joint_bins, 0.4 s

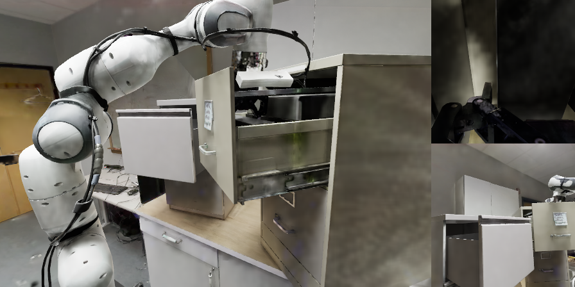R joints -20 -6 -23 -73 14 66 -87, 369 -270 590, 16 22 -96, -76 65 3, 83. Camera -199 -550 689, 82 53 -22, 54 -84 -4

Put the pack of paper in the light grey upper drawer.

129 129 127 130 129 127 127 88
